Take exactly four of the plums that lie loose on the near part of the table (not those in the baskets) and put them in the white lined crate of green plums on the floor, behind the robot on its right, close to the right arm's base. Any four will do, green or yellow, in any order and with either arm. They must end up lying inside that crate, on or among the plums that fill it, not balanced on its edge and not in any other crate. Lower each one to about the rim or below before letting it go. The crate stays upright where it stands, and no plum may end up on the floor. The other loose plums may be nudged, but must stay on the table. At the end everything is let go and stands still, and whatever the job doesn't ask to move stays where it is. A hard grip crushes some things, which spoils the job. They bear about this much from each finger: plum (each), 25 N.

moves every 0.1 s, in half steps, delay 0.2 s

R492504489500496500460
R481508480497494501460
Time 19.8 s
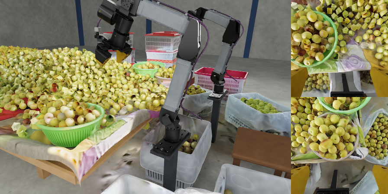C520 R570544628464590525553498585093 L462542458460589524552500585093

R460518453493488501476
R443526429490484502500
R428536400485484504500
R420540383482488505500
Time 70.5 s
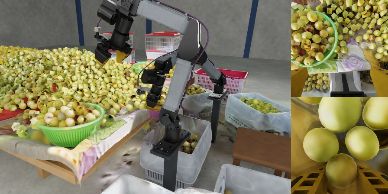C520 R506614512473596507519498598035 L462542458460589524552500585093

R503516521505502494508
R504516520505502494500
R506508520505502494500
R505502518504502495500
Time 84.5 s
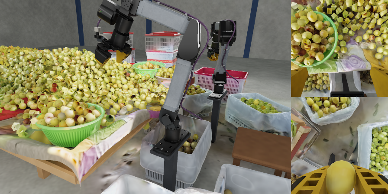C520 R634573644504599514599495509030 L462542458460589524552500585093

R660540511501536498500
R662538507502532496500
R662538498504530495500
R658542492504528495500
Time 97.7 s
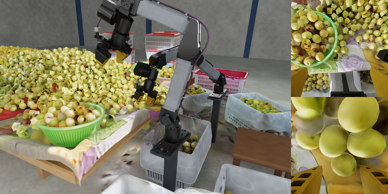C520 R496609507470594482583535545053 L462542458460589524552500585093

R494548495503500495495
R497546496503500495495
R504534502503500495495
R504514502502500496495
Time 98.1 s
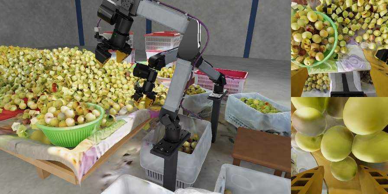C520 R495613507471594482583534545046 L462542458460589524552500585093

R503504499499500497495
R502504501501500498495
R503504499501500498495
R504504502501500498495
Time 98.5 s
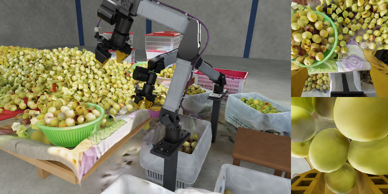C520 R495614506472594483583533545039 L462542458460589524552500585093

R504502502501500498495
R504502502501500498495
R504502502501500498495
R502502501500500500495
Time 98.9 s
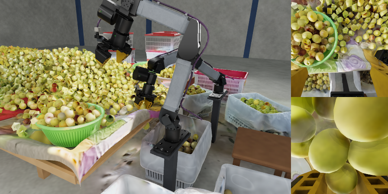C520 R495614507472594483583533545033 L462542458460589524552500585093

R502502501500498500495
R502502501500498500495
R502502501500500500508
hold
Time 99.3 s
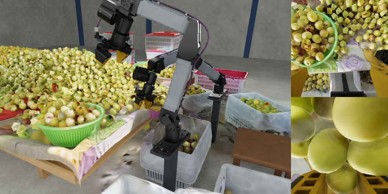C520 R495614507472594483583533545033 L462542458460589524552500585093

R504496502
R505488503
R511470505
R514452507
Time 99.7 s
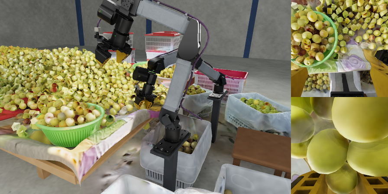C520 R495615507472594483583533545033 L462542458460589524552500585093

R518422508495500506500
R517392510491500514500
R516374508489500519500
R501362498483500527500
R486374491483500527500
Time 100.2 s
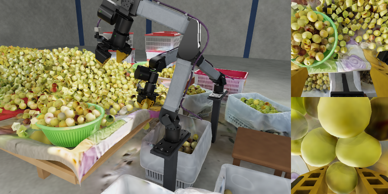C520 R499611509473595484584531545033 L462542458460589524552500585093

R483392490484500525500
R483416490486500520500
R488430492491500515500
R490434493491500514500
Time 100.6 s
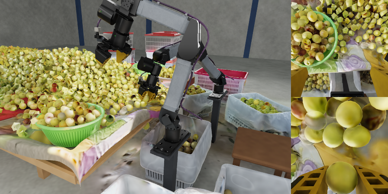C520 R498602509467592480581539544033 L462542458460589524552500585093

R490432493491500514500
R490434493491500514500
R490432493491500514500
R490436493491500514500
R492444494492500512500
R492466494494500508500
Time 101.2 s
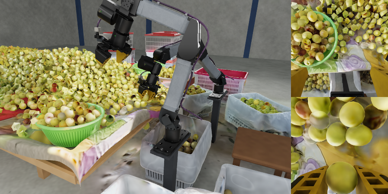C520 R498598509465591479580541543033 L462542458460589524552500585093

R494490495
R495506496
R497508496
R497508496
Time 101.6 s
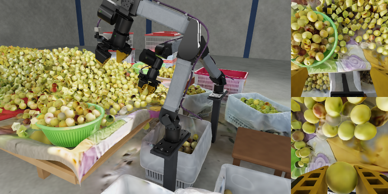C520 R497593508461589476578545542033 L462542458460589524552500585093

R498508499
R498510499
R500512500
R500512500
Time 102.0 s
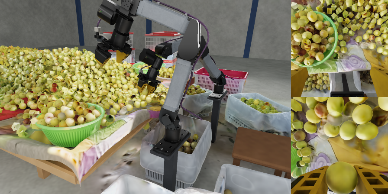C520 R497592508460589476578546542033 L462542458460589524552500585093

R500512500
R502512501
R502512501
R500512500
R502512501
R501512503
R502512501
R502512501
R508498511
R513486519
R527464550502506496500
R540444580503510495500
R549412622501518498500
R553380651499524502500
